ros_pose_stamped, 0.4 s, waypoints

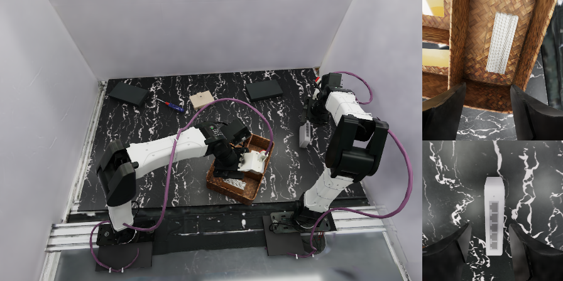R 367 -413 100, 42 -10 -90, -24 -97 0, 45. L 169 -61 125, -8 -39 -92, -95 30 -5, 53. Camera -153 11 868, 51 -2 -86, -6 -100 -1
right_pose: {position: {x: 0.3673, y: -0.4127, z: 0.1005}, orientation: {x: 0.968, y: -0.119, z: 0.218, w: 0.027}}
right_gripper: {position: 0.0455}
left_pose: {position: {x: 0.1686, y: -0.0614, z: 0.1248}, orientation: {x: 0.575, y: -0.792, z: 0.140, w: 0.151}}
left_gripper: {position: 0.0527}

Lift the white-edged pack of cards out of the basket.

right_pose: {position: {x: 0.3633, y: -0.4125, z: 0.1145}, orientation: {x: 0.968, y: -0.119, z: 0.218, w: 0.025}}
right_gripper: {position: 0.0460}
left_pose: {position: {x: 0.1536, y: -0.0786, z: 0.1248}, orientation: {x: 0.525, y: -0.830, z: 0.103, w: 0.159}}
left_gripper: {position: 0.0517}
